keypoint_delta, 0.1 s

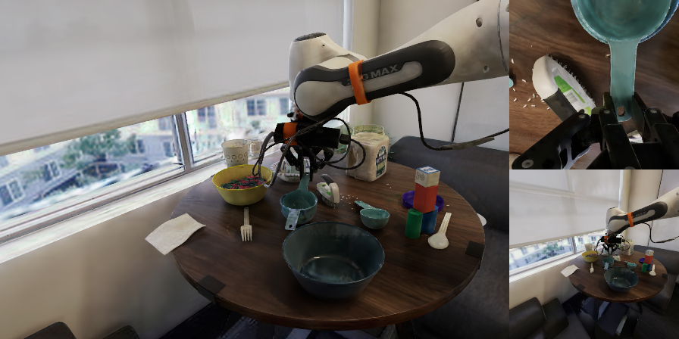R 109 343 748, 0 98 18, -94 -7 34, 22. Camera 423, -3 39 92, 100 9 0

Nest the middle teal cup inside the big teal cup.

R497502499476498511516500497
